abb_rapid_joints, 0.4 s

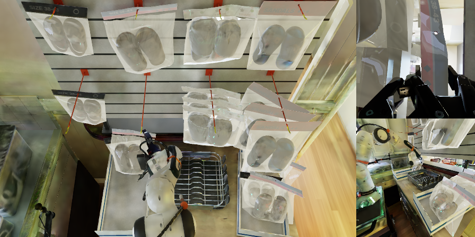R joints 15 29 -4 -102 153 139 -71, 803 210 238, 87 48 -8, 5 6 100, 40. Camera -16 2 1504, 59 2 -80, 3 -100 0
MoveAbsJ [15.0,29.3,-4.3,-101.9,153.4,138.8,-70.9], vmax, fine, tool0;
g_MoveTo 40.4;

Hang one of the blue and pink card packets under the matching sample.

MoveAbsJ [14.0,23.1,-3.8,-107.2,148.0,137.3,-67.0], vmax, fine, tool0;
g_MoveTo 0.0;
